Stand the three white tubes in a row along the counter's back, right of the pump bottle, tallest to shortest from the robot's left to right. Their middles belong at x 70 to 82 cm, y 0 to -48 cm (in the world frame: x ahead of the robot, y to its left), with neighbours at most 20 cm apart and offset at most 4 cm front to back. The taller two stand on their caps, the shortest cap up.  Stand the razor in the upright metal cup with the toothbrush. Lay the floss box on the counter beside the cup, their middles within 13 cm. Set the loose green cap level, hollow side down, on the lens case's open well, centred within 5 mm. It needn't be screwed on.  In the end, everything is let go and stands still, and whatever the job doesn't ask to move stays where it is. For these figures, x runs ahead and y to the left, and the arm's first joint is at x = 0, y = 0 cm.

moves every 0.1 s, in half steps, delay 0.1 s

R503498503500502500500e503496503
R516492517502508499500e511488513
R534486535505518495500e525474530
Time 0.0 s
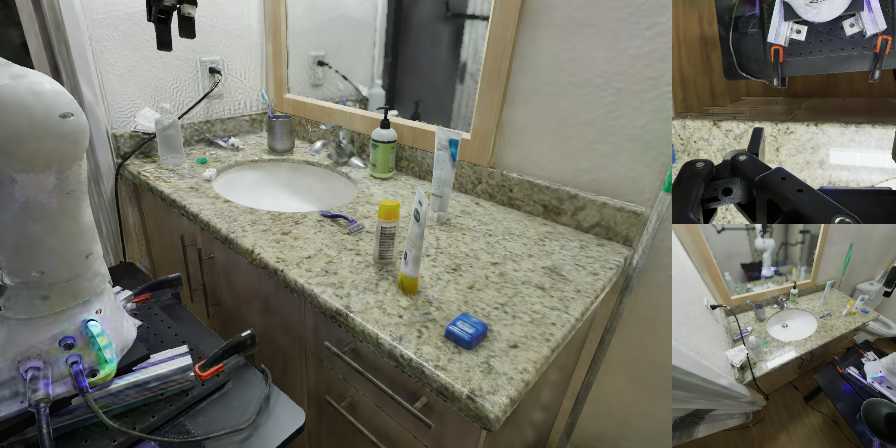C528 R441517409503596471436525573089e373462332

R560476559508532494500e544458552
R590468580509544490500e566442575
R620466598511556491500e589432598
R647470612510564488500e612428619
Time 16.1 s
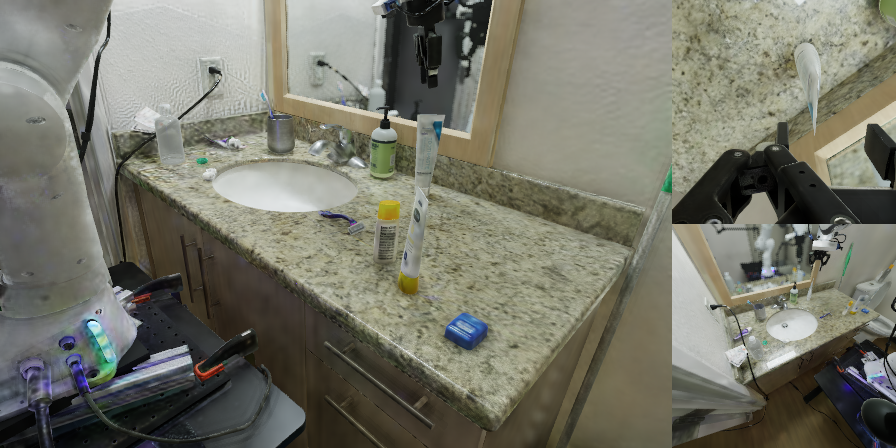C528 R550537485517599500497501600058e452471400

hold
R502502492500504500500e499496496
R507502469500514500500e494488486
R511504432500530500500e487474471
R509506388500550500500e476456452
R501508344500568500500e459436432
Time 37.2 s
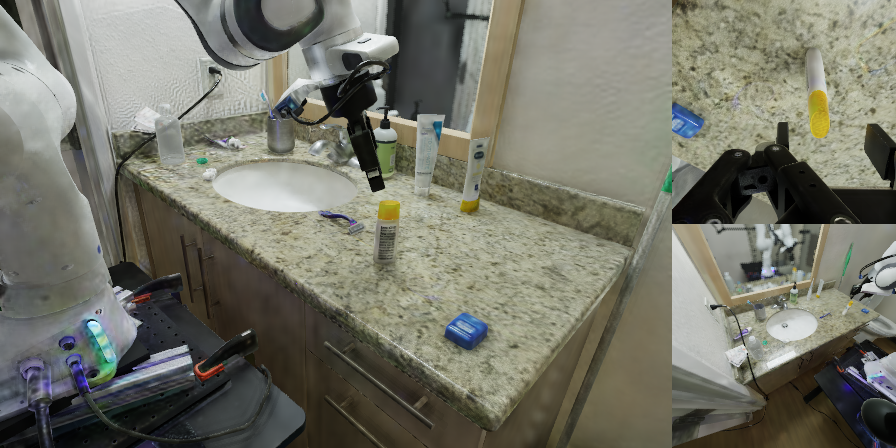C528 R516563405535594499503500600057e400448363

R503500503
R502504501
R502504501
R500506500
R500504500
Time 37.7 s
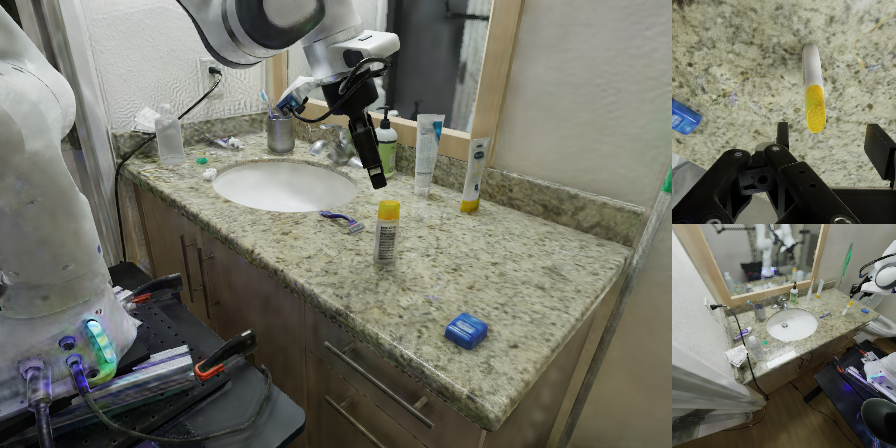C528 R517563405535594500503499600057e400448363

hold
hold
hold
hold
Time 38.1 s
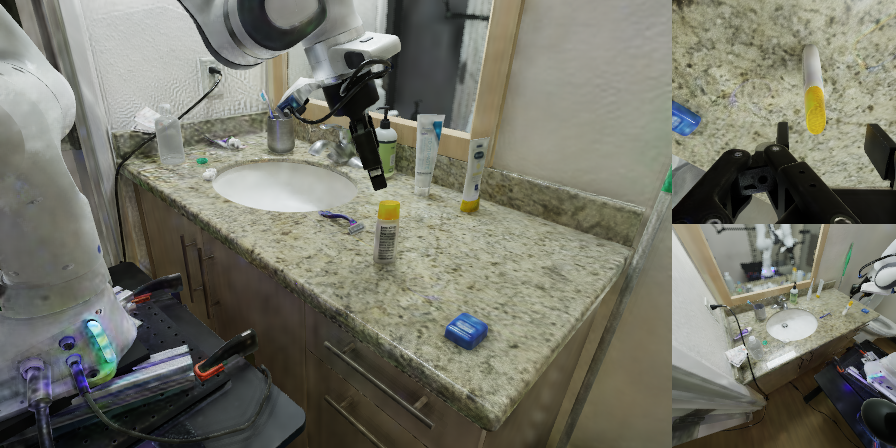C528 R517564405534594499503500600057e402447363

hold
R506528500499490502491
R513554498499480502491
R519570499500472500494
R520568497500474500500
R517562499501480498500
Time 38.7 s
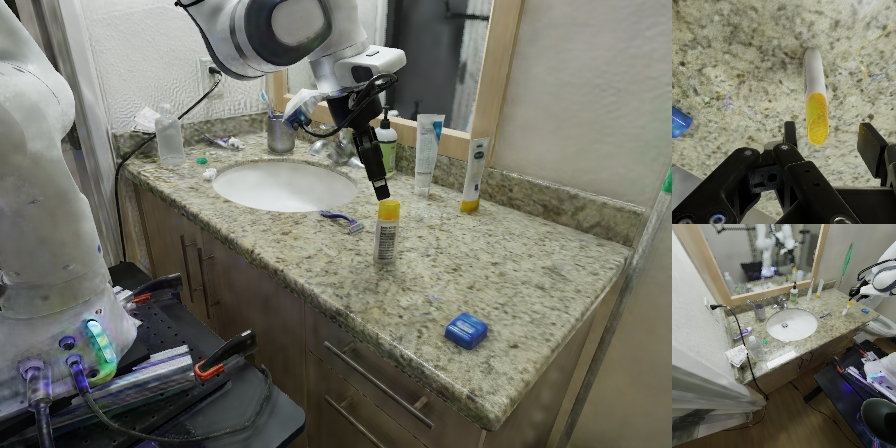C528 R519571405533594502495500600048e408447364

R514550502501486498500
R513540504501490496500
R514530502501494496500
R515524498
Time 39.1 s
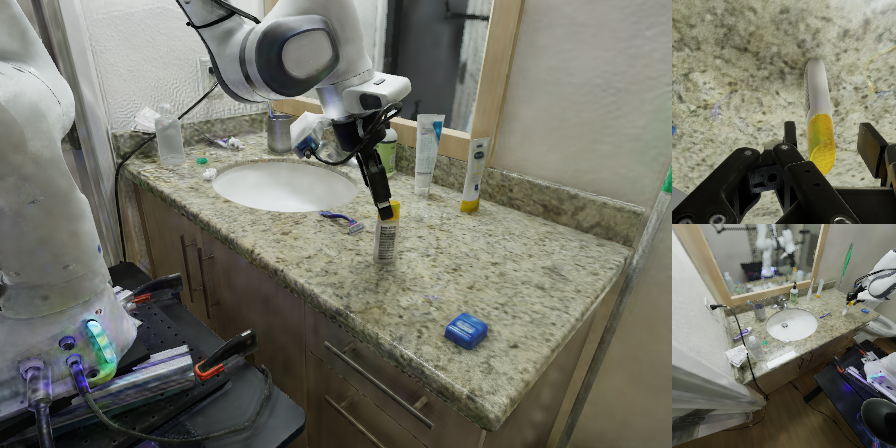C528 R520578406532595503490500599048e415448366

R518520497
R518518497
R515518498
R515516498
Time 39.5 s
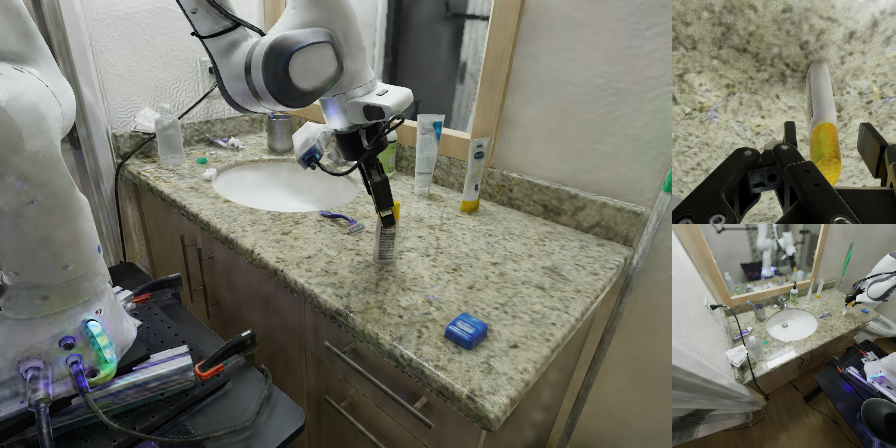C528 R521581406533594503489501599048e419448368

R513512499
R510506501
R508502500
R508498502
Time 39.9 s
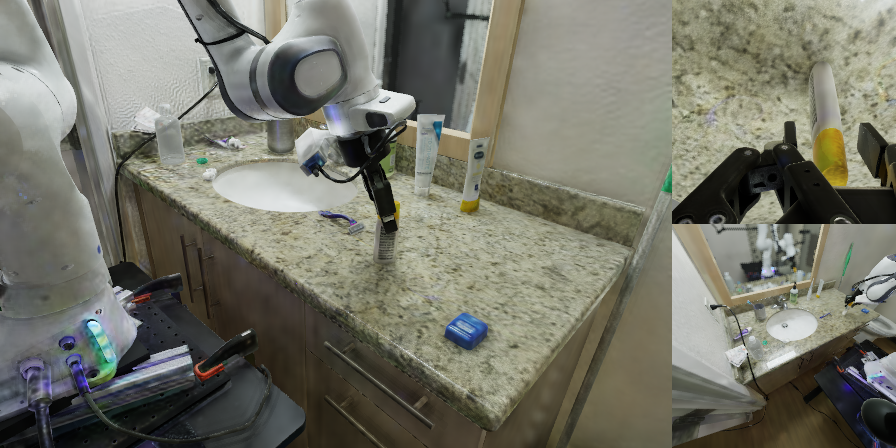C528 R522583405532595503489501599048e421449368

R506496500
R504498499
hold
hold
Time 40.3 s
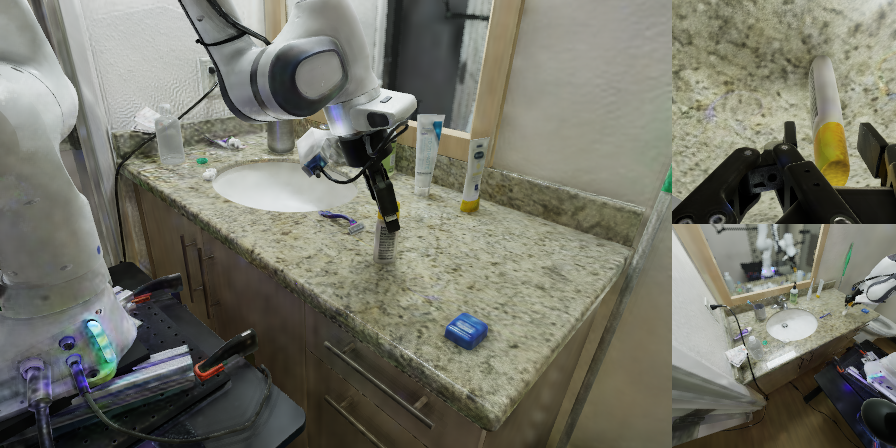C528 R523582405534594504489500599048e422449368

hold
R496500501
hold
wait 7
R500498500500500500460
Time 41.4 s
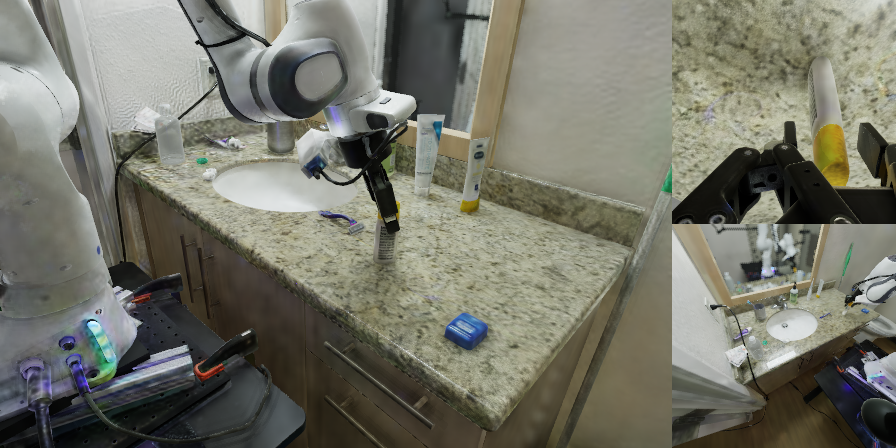C528 R523583406534594504489500599048e422449368

R500498500500500500460
R500498500500500500460
R500498500500500500465
R500498500500500500475
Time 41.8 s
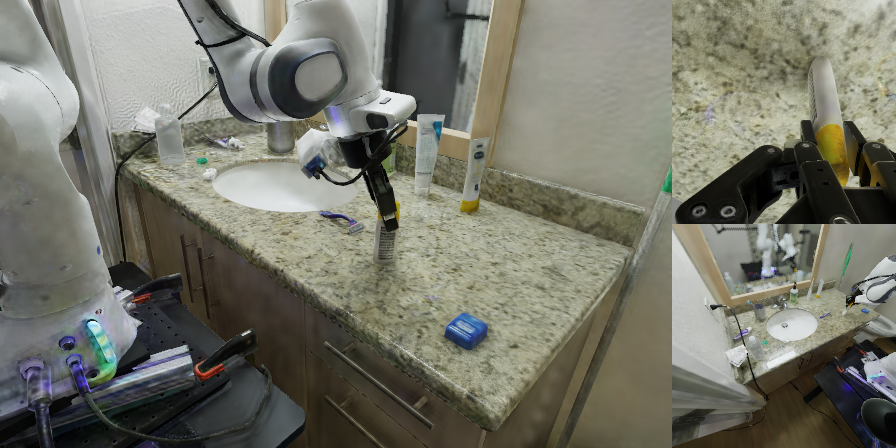C528 R523583406534594504489500599020e422449368

R498498499500500500480
R498498499500500500480
R498498499500500500480
R500482500
R500464500
R498454499
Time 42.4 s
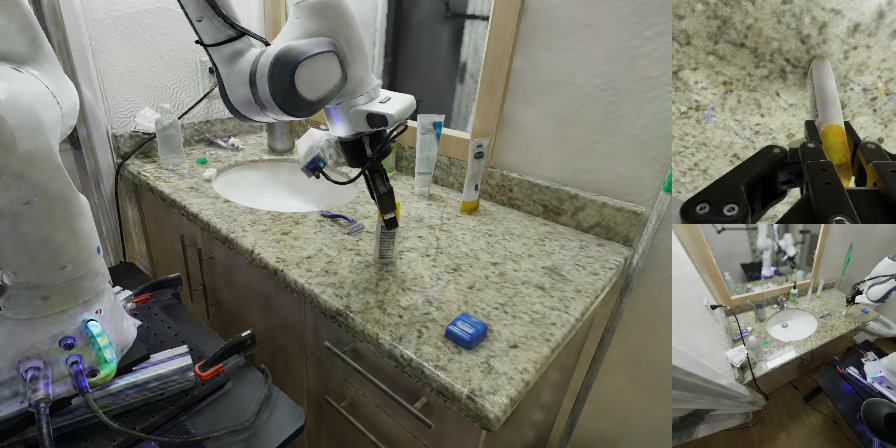C528 R523581406535594504490499599020e420448368

R494450498
R492462498
R493478496497496503490
R493492496496496505490
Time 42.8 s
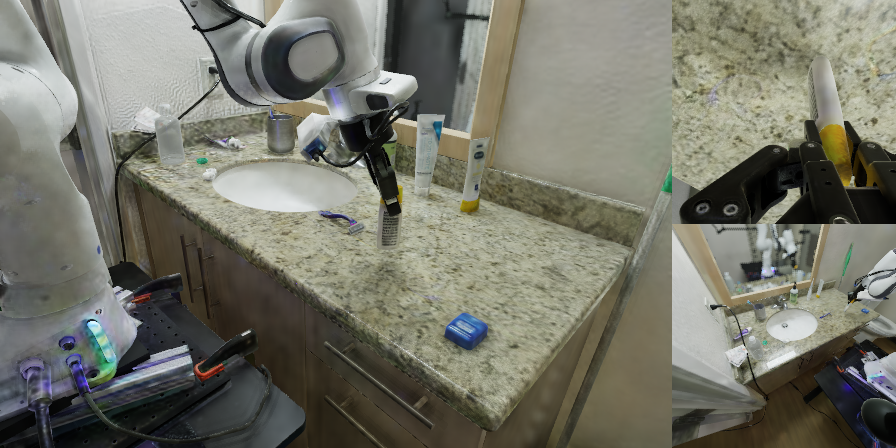C528 R524575406536593504491499600020e416448367

R493500496496496505490
R493502496498496506490
R494502498498496506490
hold
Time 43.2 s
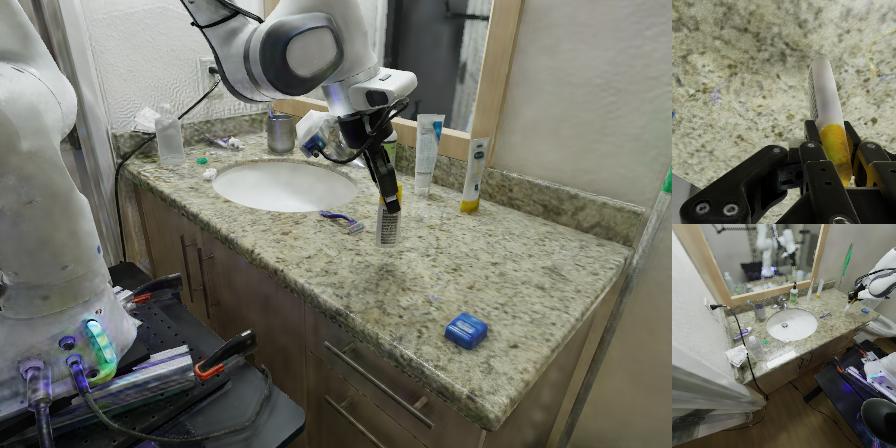C528 R523575406535594504490499599020e415448366

hold
hold
R504498501
R504498499
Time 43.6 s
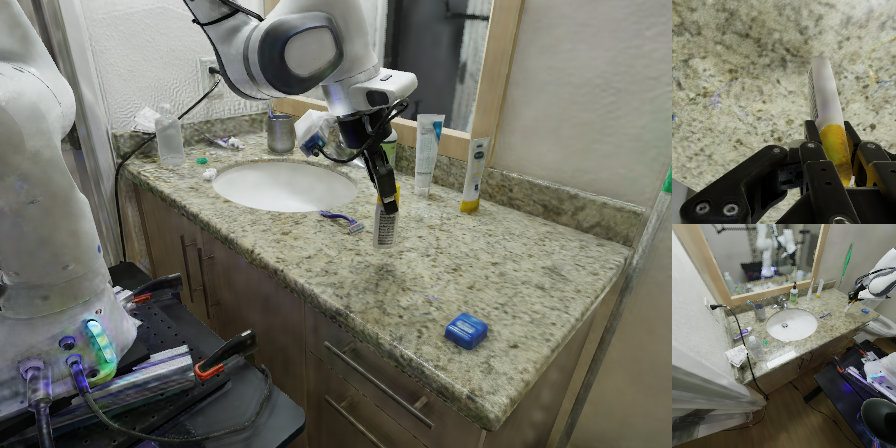C528 R522575406533594504489500599020e415448366

R504498499
R504500501
hold
hold
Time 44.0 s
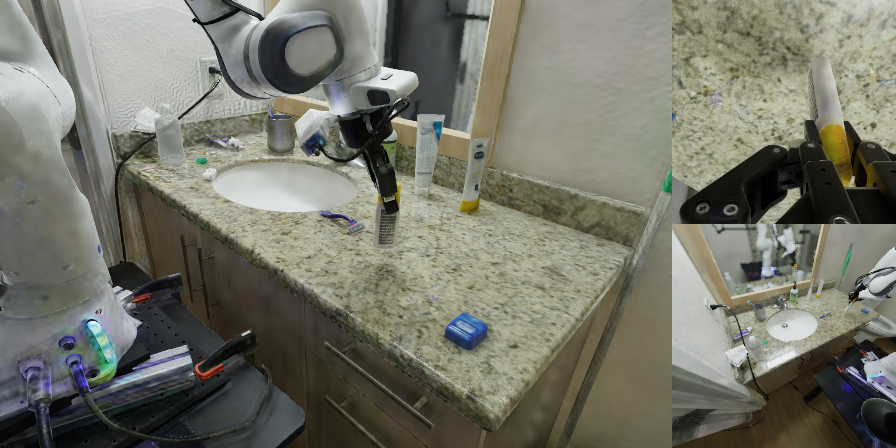C528 R522575405534594504489500599020e415448366

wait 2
R518500509500494500490
R534498518500488500490
R560498531500480500490
R578500539500474500490
R582504540500474500490
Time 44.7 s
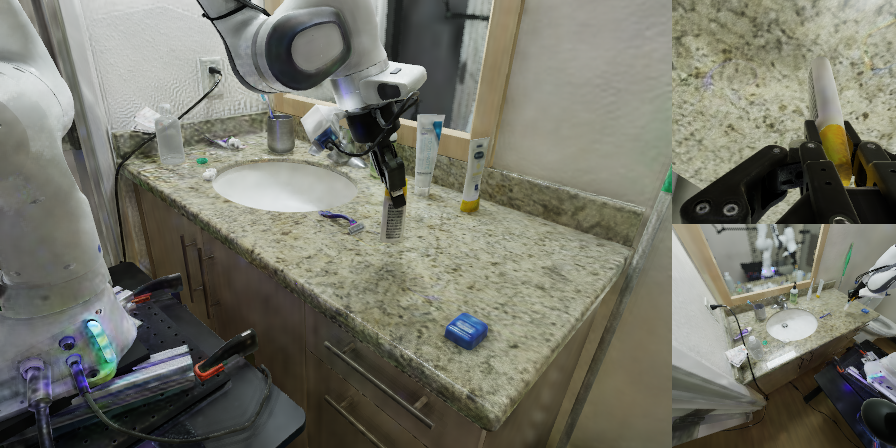C528 R528572409534594507481499598020e418448367

R588508542498472501490
R593510545498470501490
R597510546498468501490
R578510534498476499490
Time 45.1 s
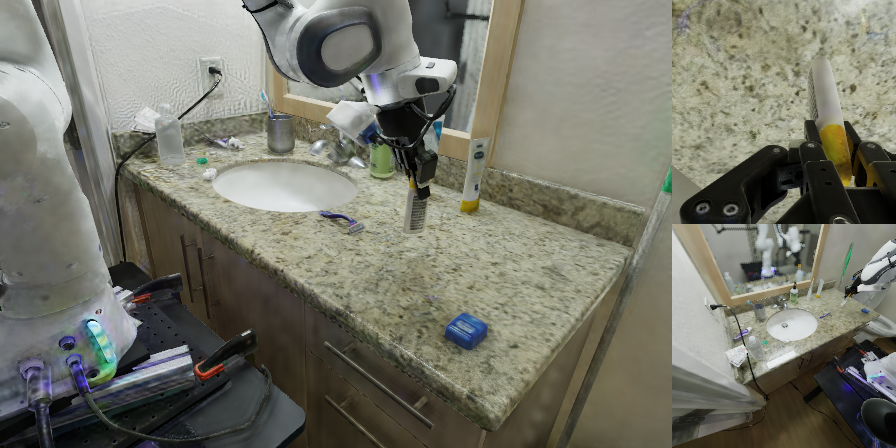C528 R539571415532594512466499594020e426450371

R579512535498476499490
R581512537498472499490
R591510547499470502490
R573510535500478500490
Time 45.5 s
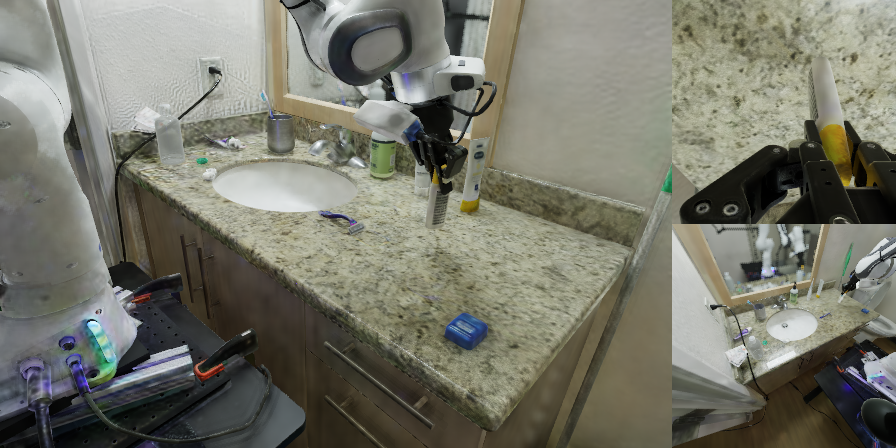C528 R549571421530594516453500588020e435453374

R580512533500478500490
R584514532500474500490
R595514537500470500490
R580514527500478500490
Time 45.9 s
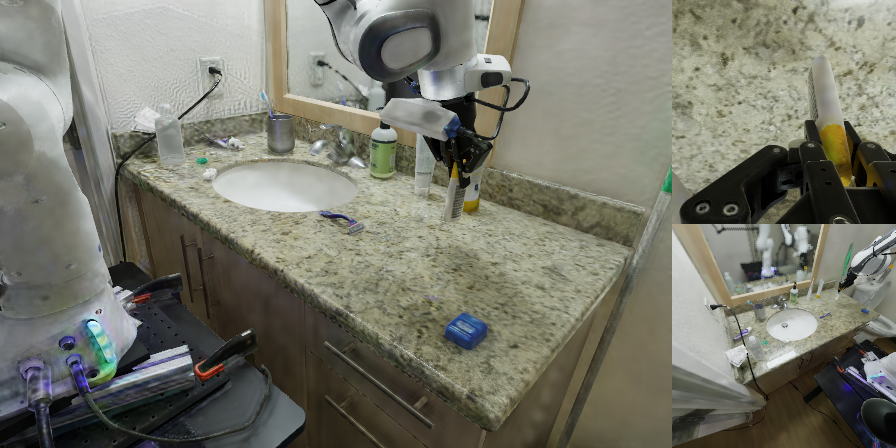C528 R559570427528594519442500581020e443457377

R585516530502478501490
R588518533502476501490
R597518540502472501490
R581518529502480501490
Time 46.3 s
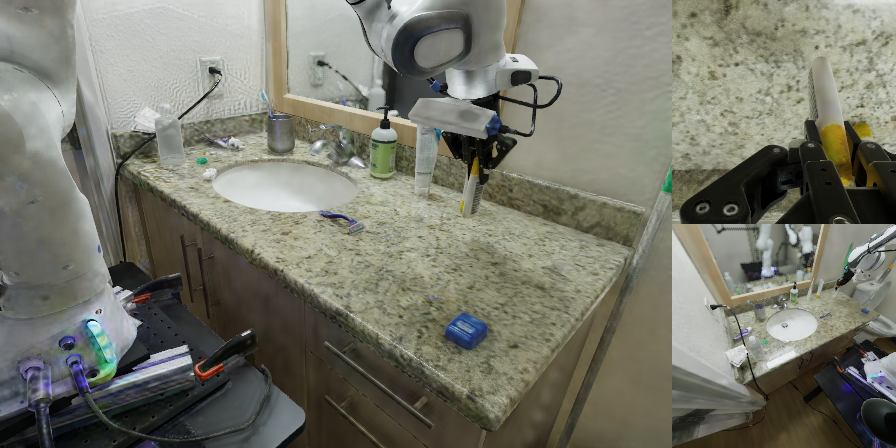C528 R568571432525594522431501573020e451462379

R585520530502478501490
R591522532502476501490
R602522537502472501490
R586520526502480499490
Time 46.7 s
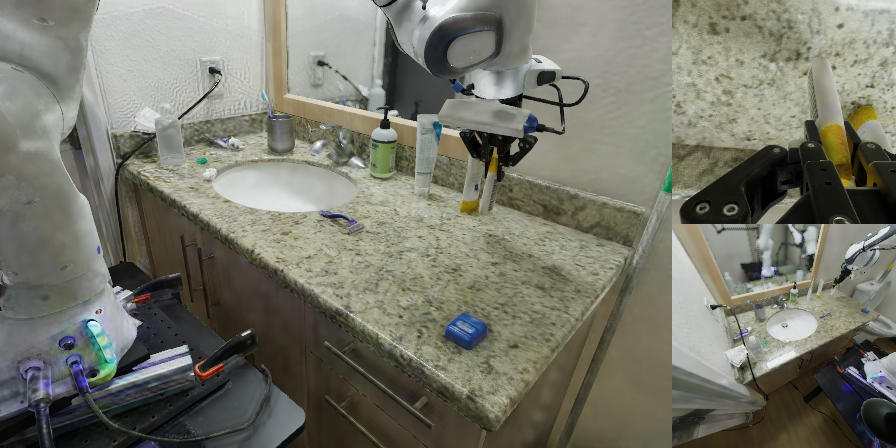C528 R578571438521594525422500563020e460469381

R589526525502478499490
R583530523502478501490
R583528522500478500490
R573526513501484498490
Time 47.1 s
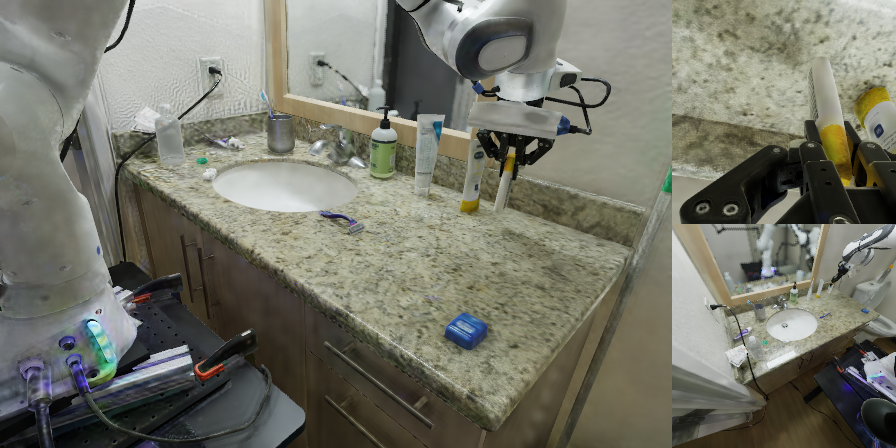C528 R586573443517594529415499553020e468478383

R565532506501490498490
R556536499499494498490
R549538495499494498490
R544534492
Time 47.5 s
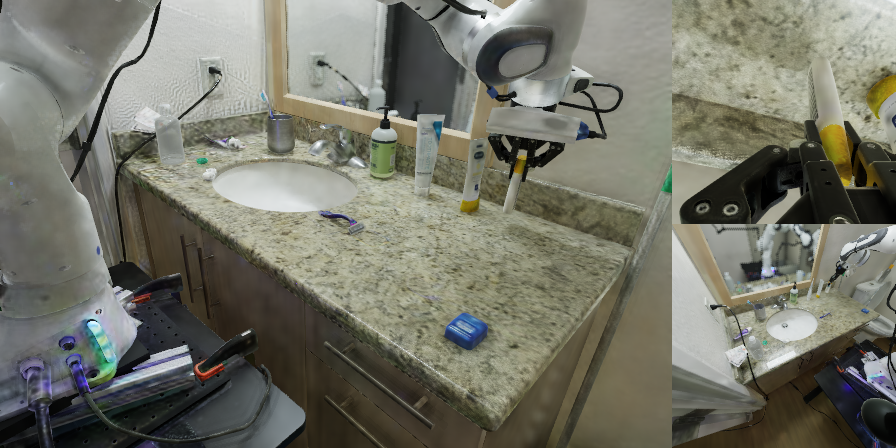C528 R592576446515594531412499548020e473485384

R535534487
R530532483
R524532482
R522532481
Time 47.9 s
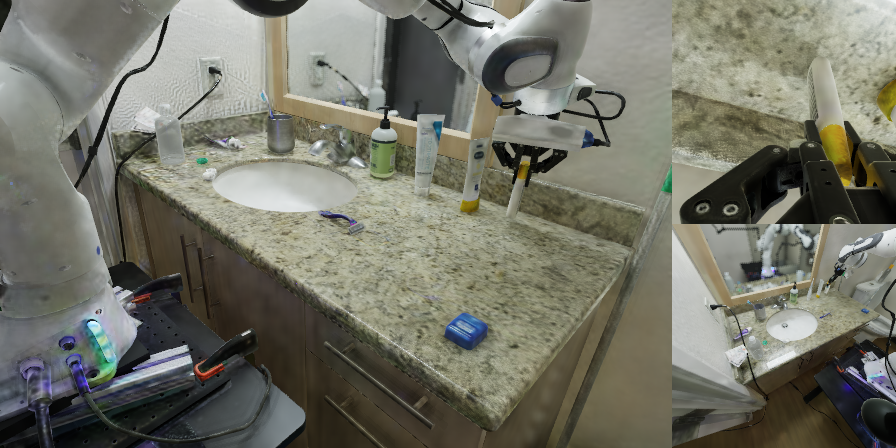C528 R594579447515594531411499546020e476489385

R522530479
R522524479
R522520479
R521516479
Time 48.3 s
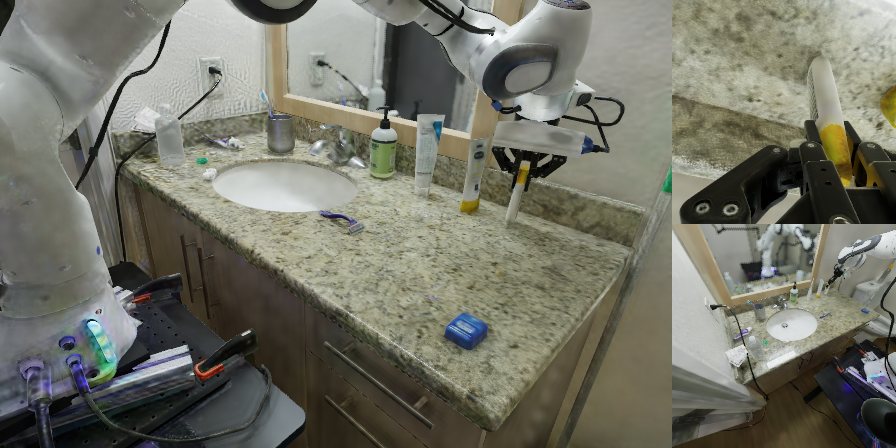C528 R594581447514594531411498546020e476491385

R521514479
R518512482
R513508489
R509504498
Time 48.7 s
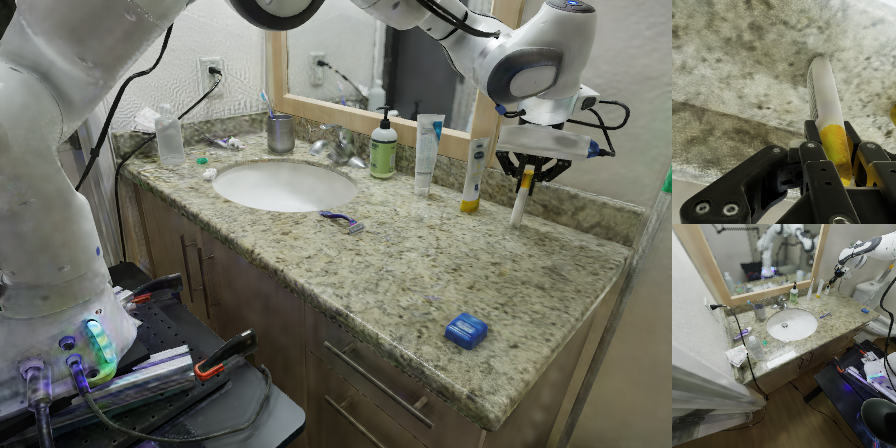C528 R596582444515594530411499546020e477492384

R505500505
R500500506
R499498504
hold
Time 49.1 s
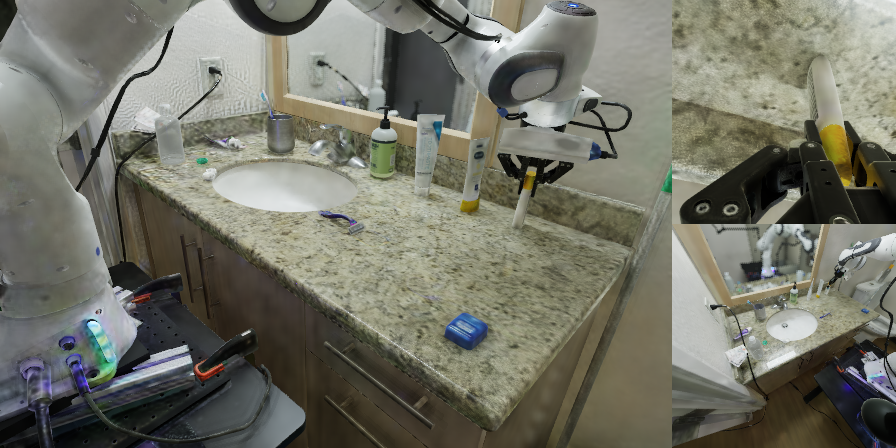C528 R597582445516594531412500547020e478493383

hold
hold
R498500499498500499530
R498500499498500499530
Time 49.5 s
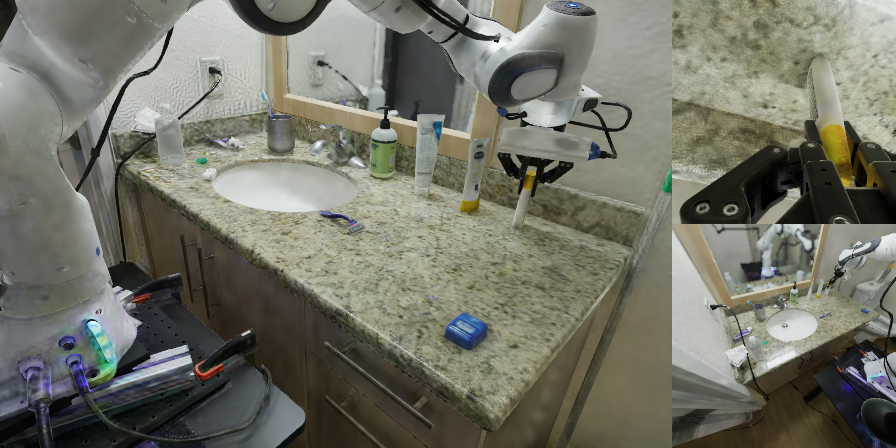C528 R597582445516594531412500547020e478493383

R498500499498500499530
R497500497498500499521
R496488493499500502512
R493476488
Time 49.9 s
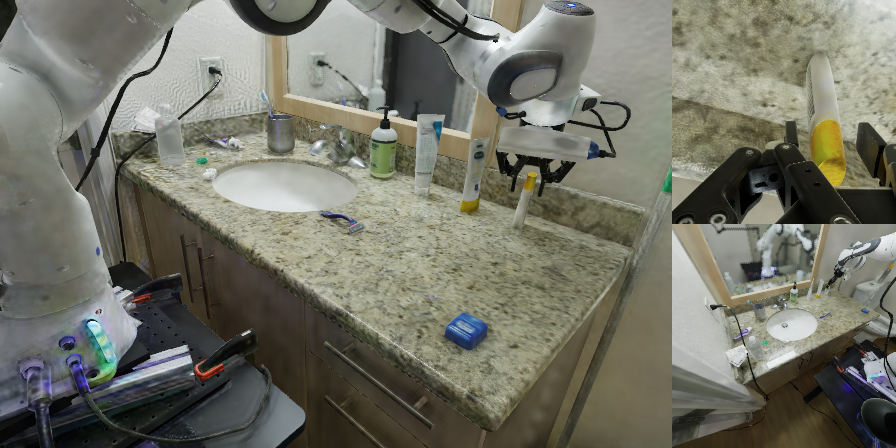C528 R597582445516594530412500547050e478492383

R490450478
R483428472
R474416466499500504517
R467414462498500506517
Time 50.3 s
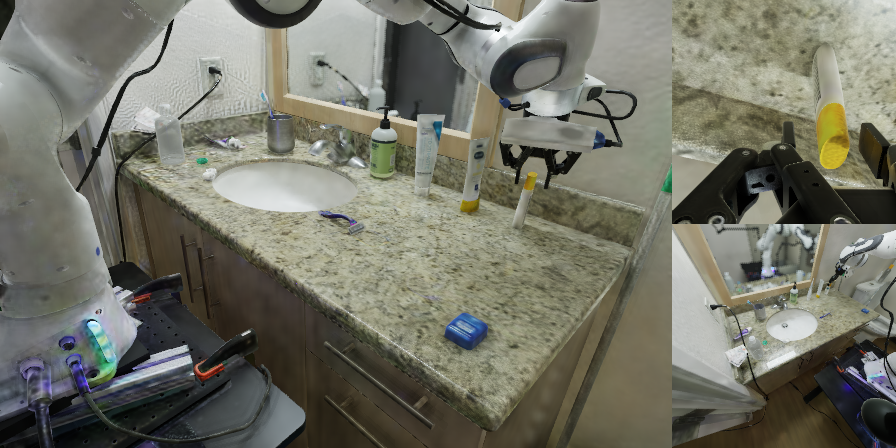C528 R598575444519593531412502548053e476490383

R462432464498498506522
R461450470498498508512
R463476477498498508505
R467492484500498508500
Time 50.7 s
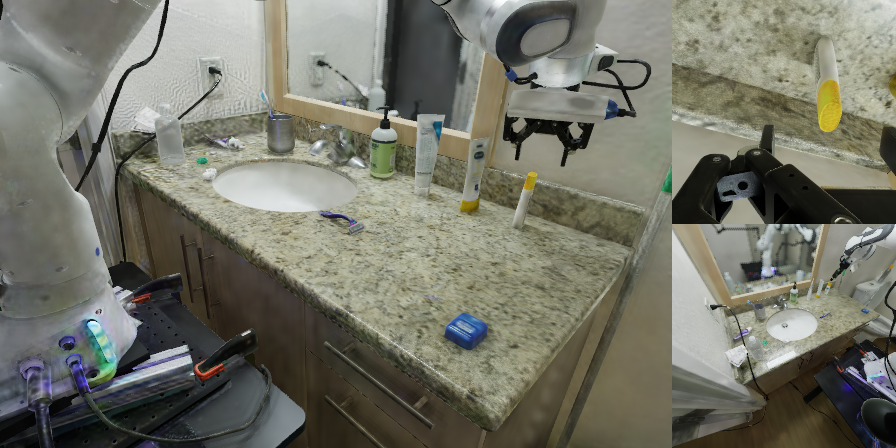C528 R597565441519593530412503548075e474485381

R470500487500498508500
R474502489500498508500
R476500489500498506500
R476498489500498506500
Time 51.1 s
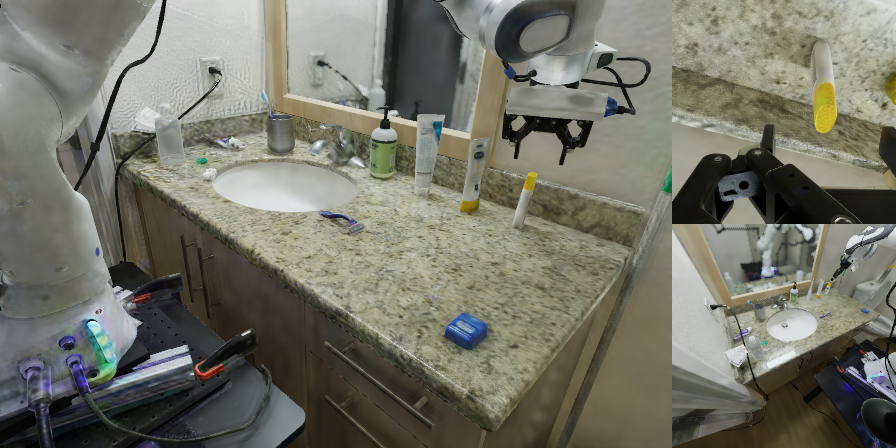C528 R596565440518594530412502548075e473483380

R479498492
R485496496
R489496501
R495498505
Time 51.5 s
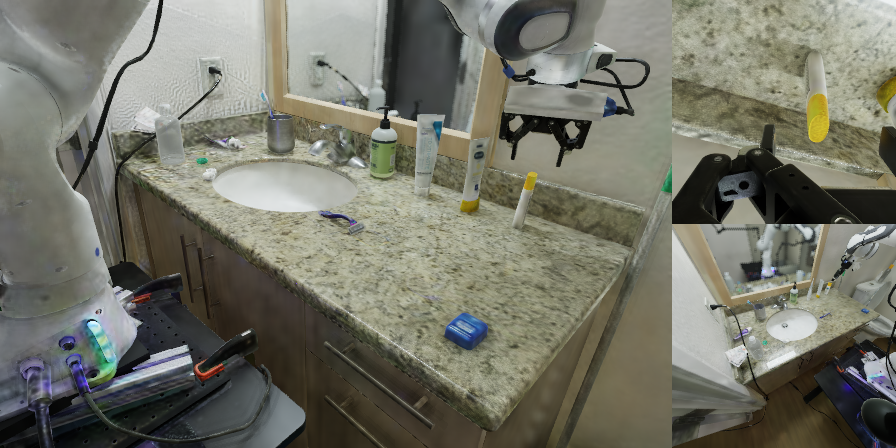C528 R594565439516594529412500548075e472482380

R498500506
R501502504
R503502503
R503500503
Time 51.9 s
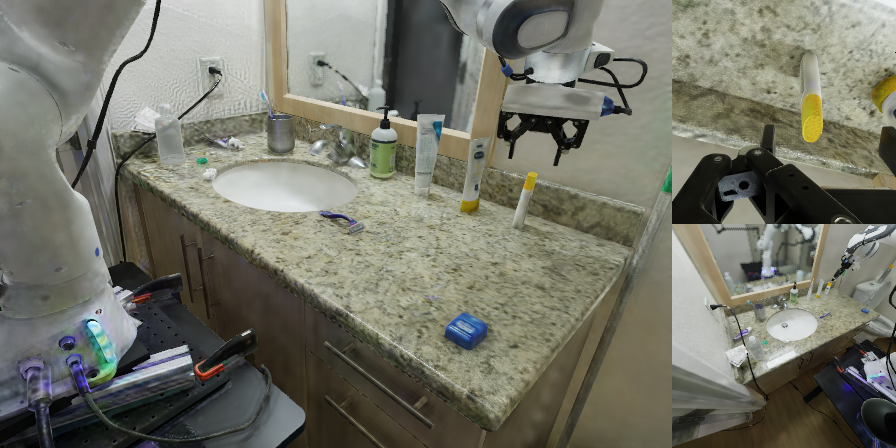C528 R593565439516594529412500548075e472481380

R504500501
R504500501
R504500501
R504500501
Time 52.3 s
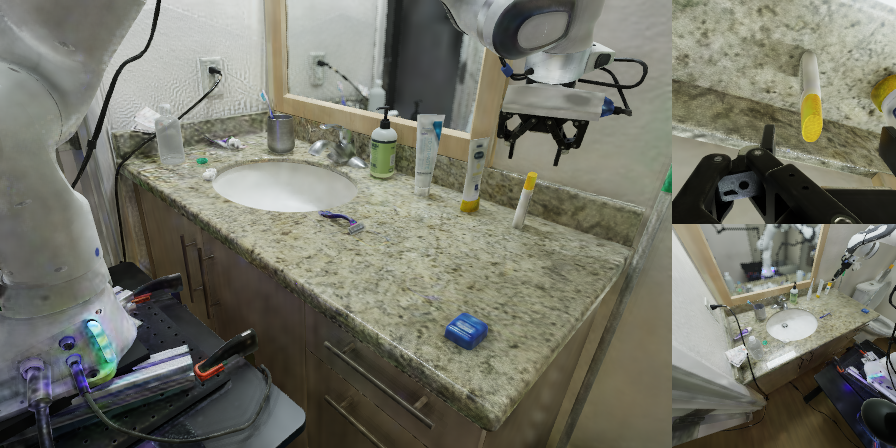C528 R593565439516594530412500548075e472481379

R504500501
R504500501
R502502494e500500500
R498506477500502500500e494490492
R491512445498506499500e484476483
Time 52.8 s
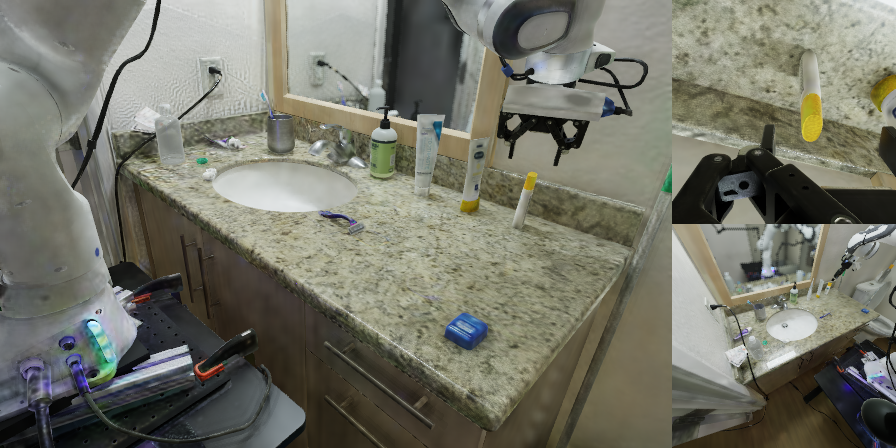C528 R593565439516594530412499547075e471481379

R477518406496510501500e470456473
R460522370494514500500e454436464
R440524337494518500500e437420457
R418528314494522500500e420410452
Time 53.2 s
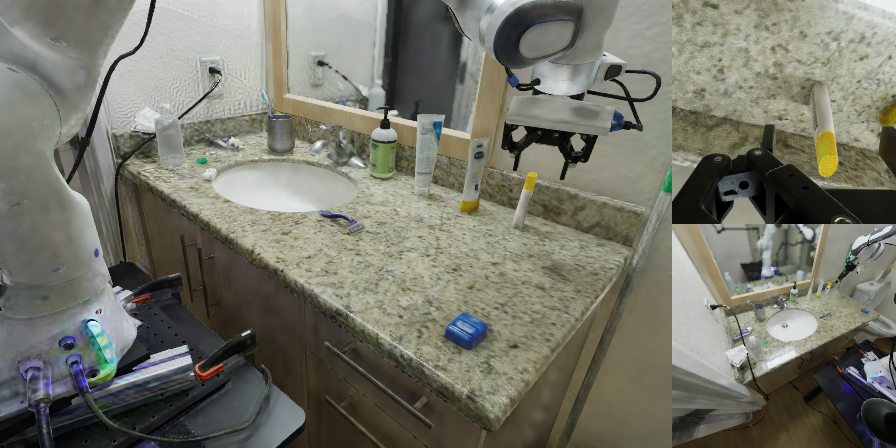C528 R591569423516595528415499552075e468476374

R395530300491526502500e405404452
R370532293491530502500e394404455
R352532296491530502500e385408459
R336532308494530500500e381414464
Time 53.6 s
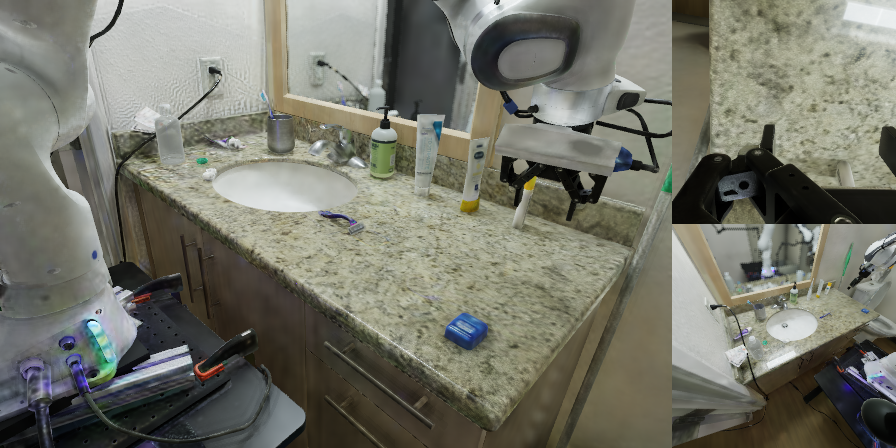C528 R578575392517596523423498563075e458466367

R331530327494530500500e382424471
R334526351496528501500e386434478
R351520381496524499500e396446485
R377512413497520497500e413458492
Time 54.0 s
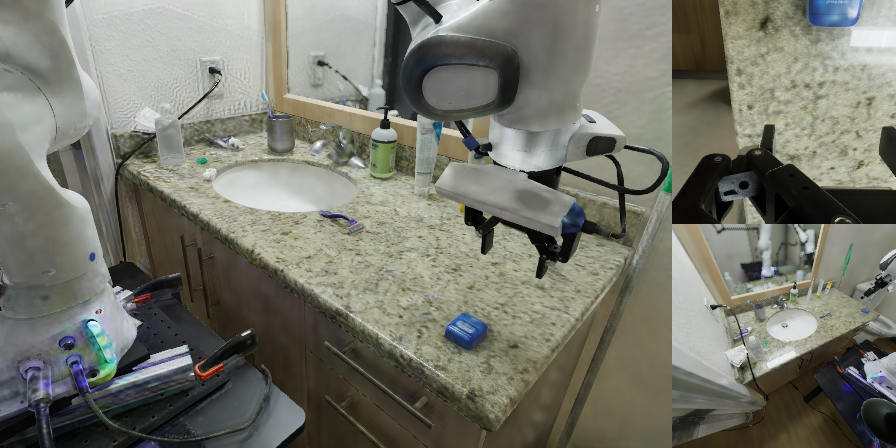C528 R558581369517597519432498573075e447458363

R414502444497514497500e435470496
R451494474497508497500e456482500
R480490490497504495500
R499490498497502495500
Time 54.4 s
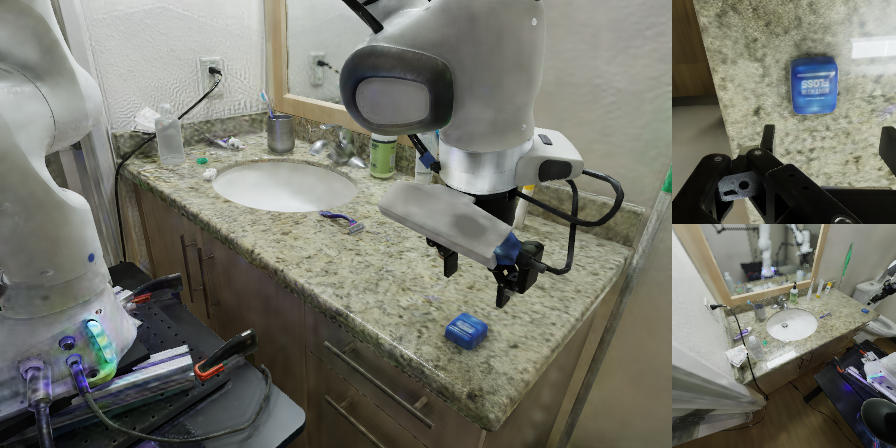C528 R544583360518597517437498578075e438453361

R504492499
R506492500
R506492500
R506492502
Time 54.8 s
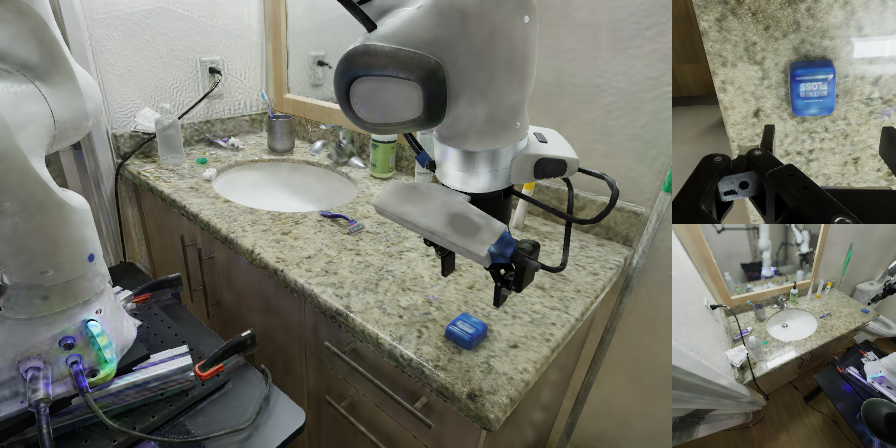C528 R544583359519597517437499578075e437453361

R503494503
R501496502
hold
hold
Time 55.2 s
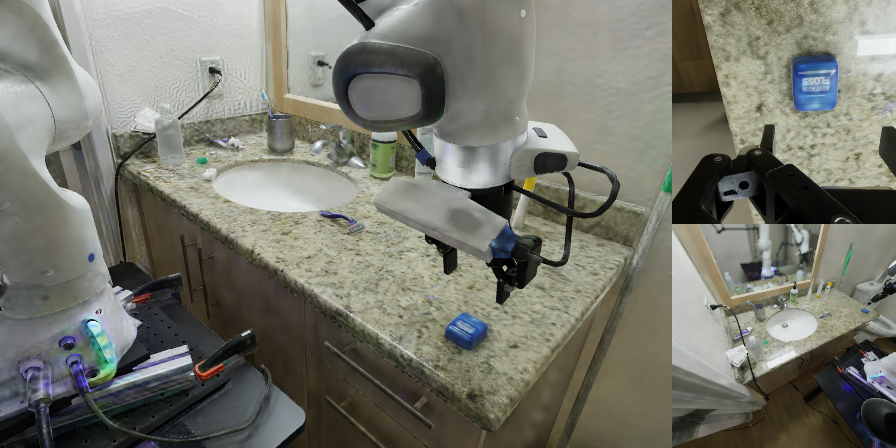C528 R545582360520597516437500578075e437453362

hold
hold
hold
hold
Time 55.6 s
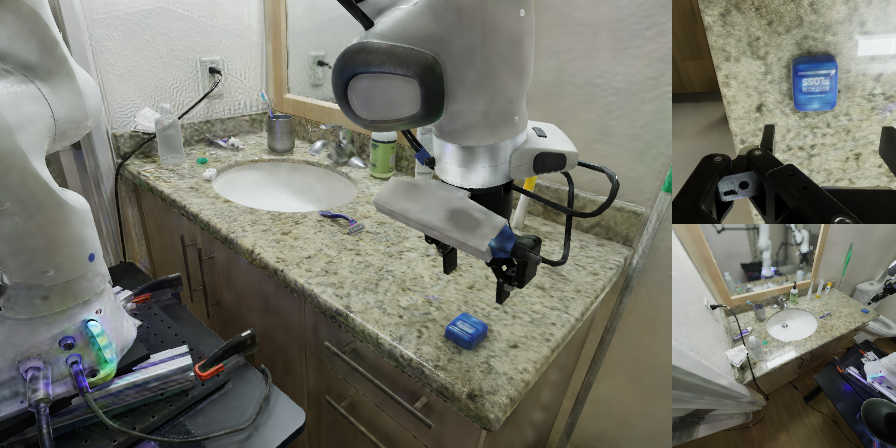C528 R545582359520597516437500578075e436453362

hold
hold
R499530498500490500494
R497552495500484500494
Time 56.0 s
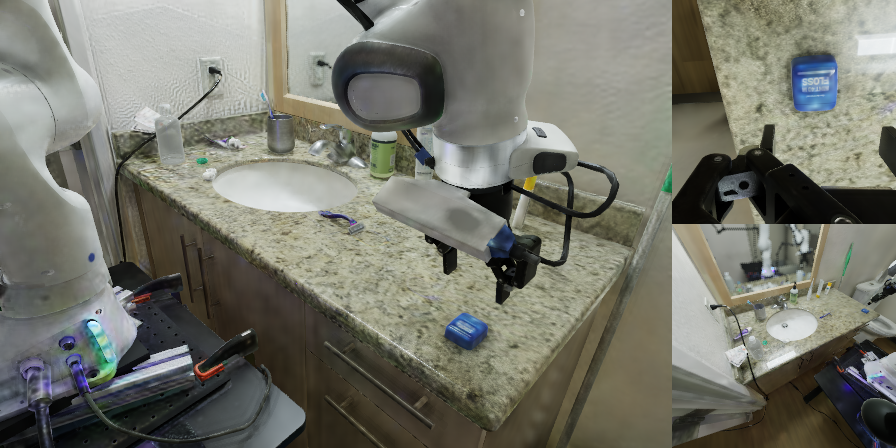C528 R545582360520597516437500578073e437453362

R498568493500478500500
R504572495500482500500
R509566496501486498500
R513556499501490498500
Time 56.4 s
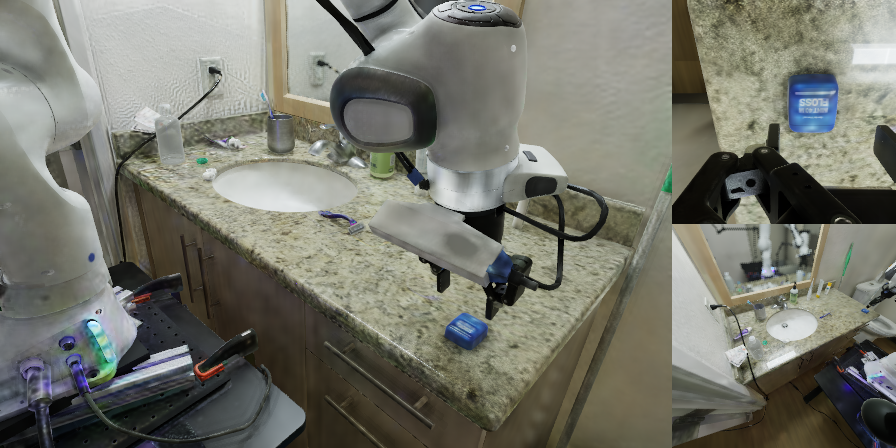C528 R543590359518597517432500574069e441454361

R514544502502492499500
R516536502502494499500
R516530501502494499500
R519528499503496497500
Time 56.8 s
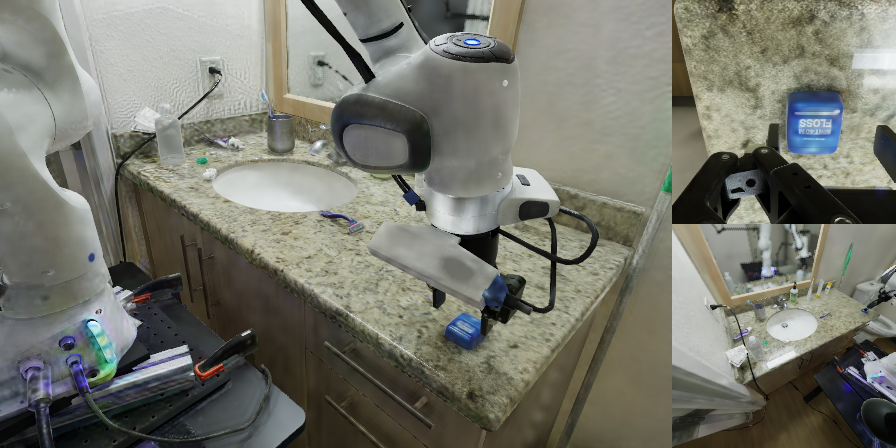C528 R542595359517597517432500573069e444456361

R519528499503496497500
R518530501503494497500
R518524501502494499500
R519518499502494499500
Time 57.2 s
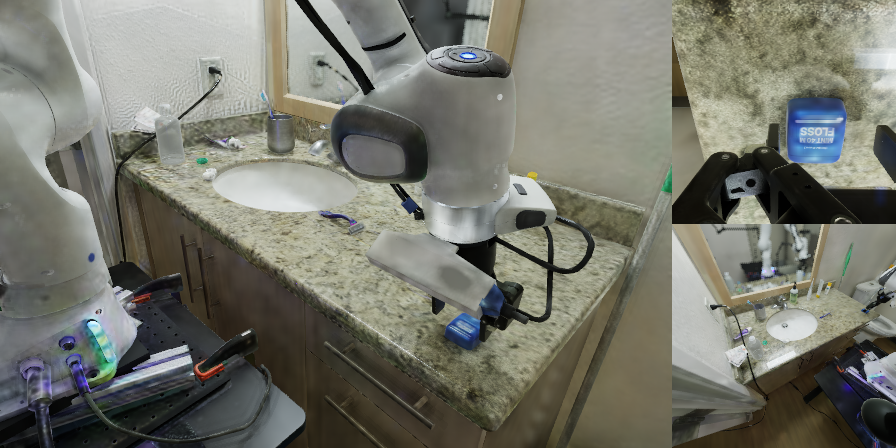C528 R542598359518597517432500573069e446457361

R519512499
R519510499502496499500
R519510499502496499500
R517510499
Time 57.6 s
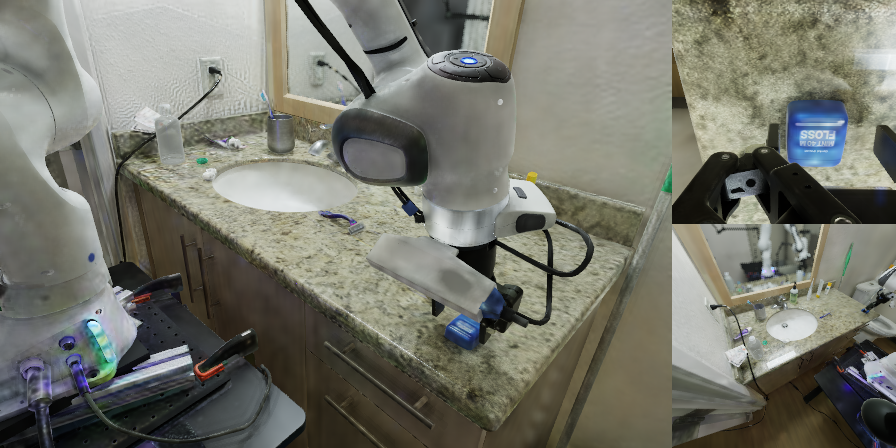C528 R543598359518597517432500573069e447458361

R515510498
R511508499
R506506500
hold
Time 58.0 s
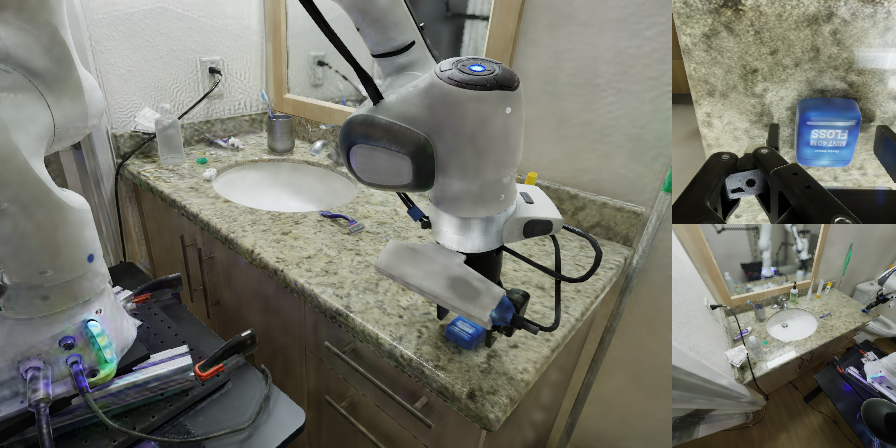C528 R545600359518597518431500572069e449459360

hold
R497496503
R498496501
R496496501
